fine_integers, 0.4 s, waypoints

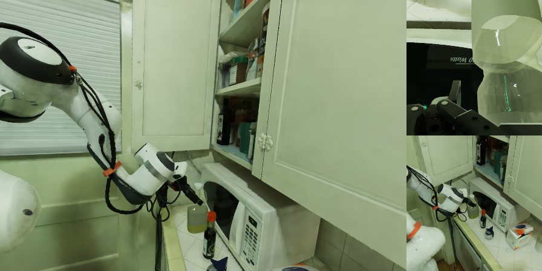R 620 137 147, 67 -27 -69, 37 93 -1, 88. Camera 134 -337 525, 71 69 -12, 70 -71 7
61988,13665,14687,4379,23007,-1996,8792

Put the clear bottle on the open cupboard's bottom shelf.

62493,14003,15126,4288,22920,-1892,8793
